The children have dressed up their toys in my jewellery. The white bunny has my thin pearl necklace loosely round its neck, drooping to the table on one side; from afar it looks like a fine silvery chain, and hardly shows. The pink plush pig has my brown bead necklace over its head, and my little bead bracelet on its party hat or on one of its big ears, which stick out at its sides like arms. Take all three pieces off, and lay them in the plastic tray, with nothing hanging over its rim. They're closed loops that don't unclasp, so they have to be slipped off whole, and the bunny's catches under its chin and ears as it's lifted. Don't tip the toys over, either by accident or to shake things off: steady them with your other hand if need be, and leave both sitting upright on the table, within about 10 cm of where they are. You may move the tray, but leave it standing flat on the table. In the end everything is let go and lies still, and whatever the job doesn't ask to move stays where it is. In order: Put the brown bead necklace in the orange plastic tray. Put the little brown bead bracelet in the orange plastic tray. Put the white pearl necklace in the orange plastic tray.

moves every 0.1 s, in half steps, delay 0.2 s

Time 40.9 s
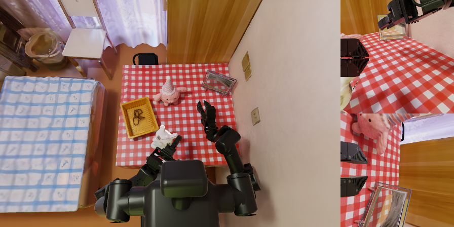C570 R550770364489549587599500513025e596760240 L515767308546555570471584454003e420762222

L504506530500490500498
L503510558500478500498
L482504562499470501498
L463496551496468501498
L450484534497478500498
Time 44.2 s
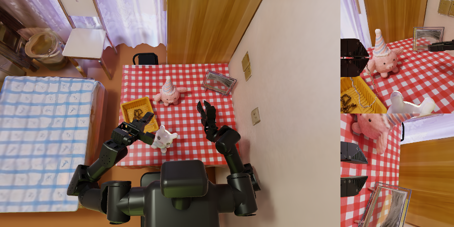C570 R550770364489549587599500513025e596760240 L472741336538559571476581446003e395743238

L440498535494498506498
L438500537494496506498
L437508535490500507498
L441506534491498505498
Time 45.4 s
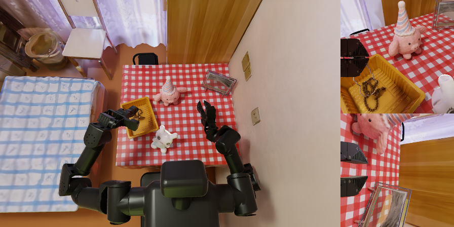C570 R550770364489549587599500513025e596760240 L449757348530574560467567434002e390735240

L499568496491500503498
L502566493491502503498
L499570496493500504498
L500566494491500503498
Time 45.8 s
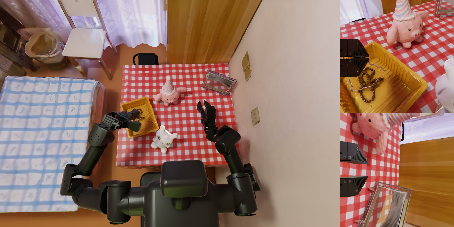C570 R550770364489549587599500513025e596760240 L448770347529578556465563430002e391737240

L500568494491500503498
L499566499493500504498
L502562496493500504498
L501534499
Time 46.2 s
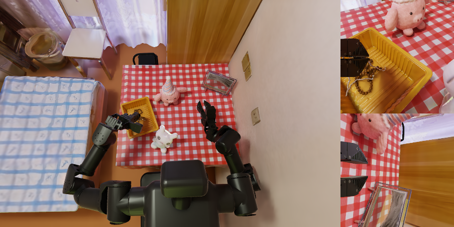C570 R550770364489549587599500513025e596760240 L448784347527581552464558427002e392739239

L503528497
L501530499497500500498
L502536496493500501498
L500526500
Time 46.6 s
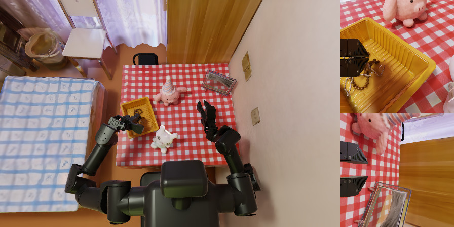C570 R550770364489549587599500513025e596760240 L448791346525583550463556426002e394741240

L500520500
L501518499
L503518497499500501498
L503516497
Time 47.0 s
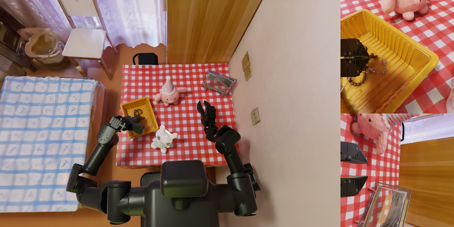C570 R550770364489549587599500513025e596760240 L447796346525584549462555425002e395742240

L501516499497500500498
L500516500
L501510501
L503504500
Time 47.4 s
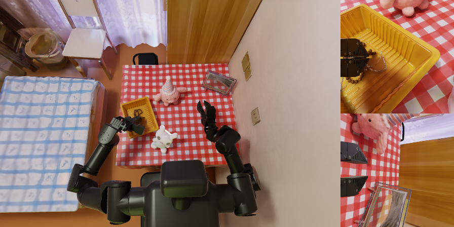C570 R550770364489549587599500513025e596760240 L447799346524585548462553424002e395743240

hold
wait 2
L503500500500500500526
L501500501500500500526
L501500501500500500521
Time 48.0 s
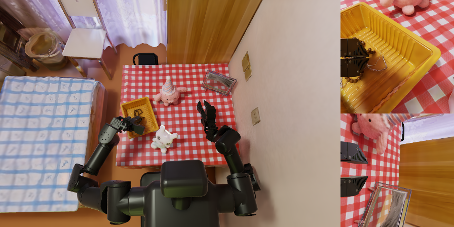C570 R550770364489549587599500513025e596760240 L447799346524585547462553424004e395743240

L500500500499500501508
hold
hold
hold
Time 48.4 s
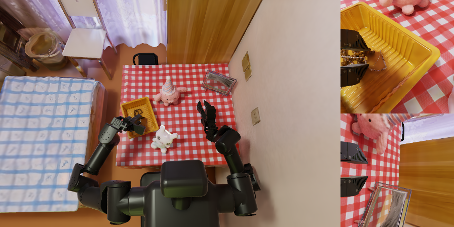C570 R550770364489549587599500513025e596760240 L448799346524585547462553424027e395743241

hold
L496456493
L490412484
L488386487
L490388484
L490390484
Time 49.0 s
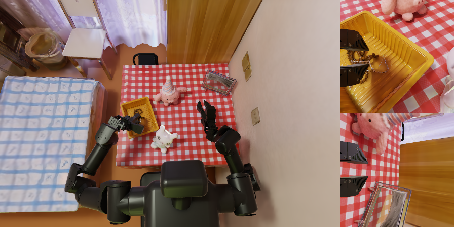C570 R550770364489549587599500513025e596760240 L447789343524586546462552423027e393740240

L489388486
L493430493
L497474500
hold
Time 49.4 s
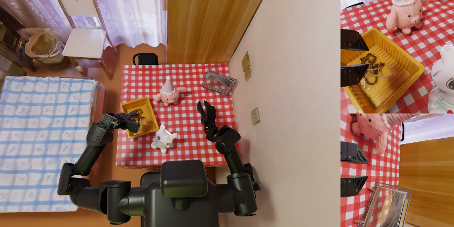C570 R550770364489549587599500513025e596760240 L445768340524585546462552424027e389734240

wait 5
Re470512492
Re444522484
hold
hold
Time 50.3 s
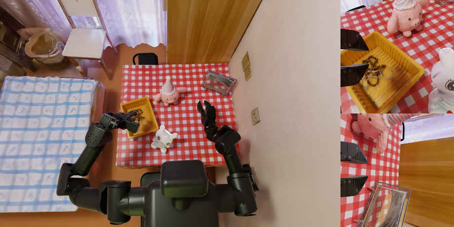C570 R551770364489548587599499513025e594761239 L445766340524585547462553424027e388733240

hold
hold
hold
hold
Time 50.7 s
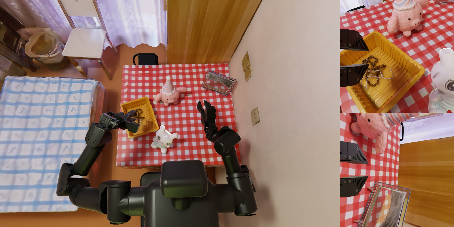C570 R550770364489548587599500513025e591762238 L445766340524585547462553424027e388733240

hold
hold
hold
hold
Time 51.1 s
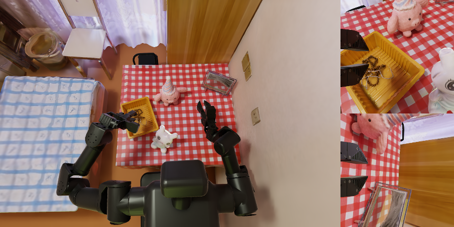C570 R550770364489548587599500513025e590762238 L445766340524585547462553424027e388733240

hold
hold
hold
hold
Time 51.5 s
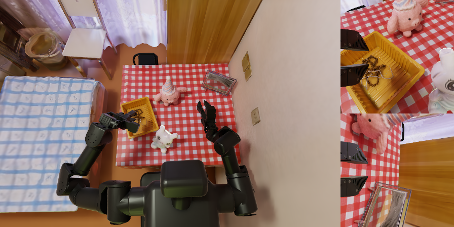C570 R550770364489549587599500513025e589762238 L445766340524585547462553424027e388733240

hold
hold
hold
hold
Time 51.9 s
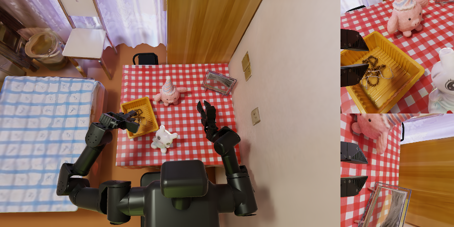C570 R550770364489549587599500513025e589762238 L445766340524585547462553424027e388733240

hold
hold
hold
hold
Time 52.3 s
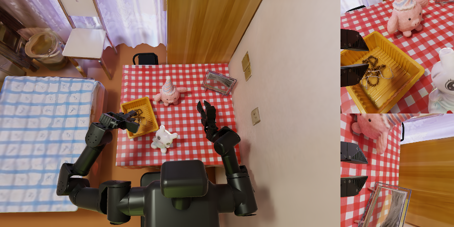C570 R550770364489549587599500513025e589762238 L445766340524585547462553424027e388733240

done
